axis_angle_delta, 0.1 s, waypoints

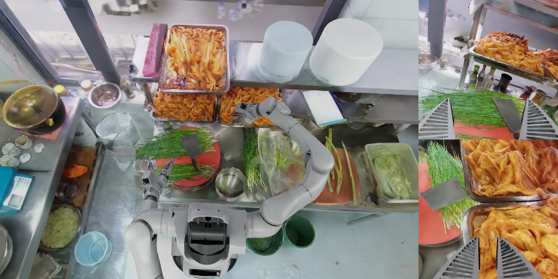R 638 -132 380, 30 47 -83, 95 -19 24, 29. L 355 251 371, 93 -3 -38, 9 -95 30, 119. Camera -145 6 1602, 46 0 -89, 4 -100 2

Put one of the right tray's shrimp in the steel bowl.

right position: 1.0 -0.1 -0.1; rotation: -0.56 -0.48 0.68 1.9; gripper: 3.1
